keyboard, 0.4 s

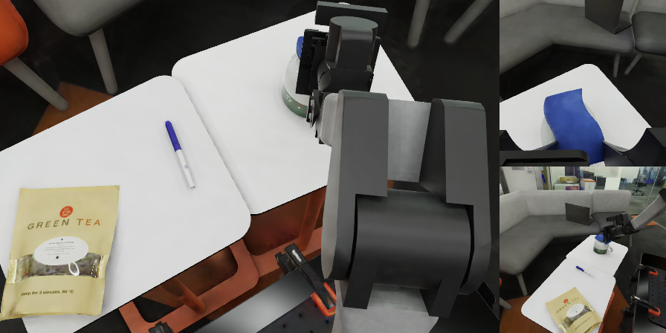R 138 640 414, 11 59 80, 99 0 -14, 60. Camera 750, 1 93 37, 100 -1 0

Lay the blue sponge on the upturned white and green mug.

> x5
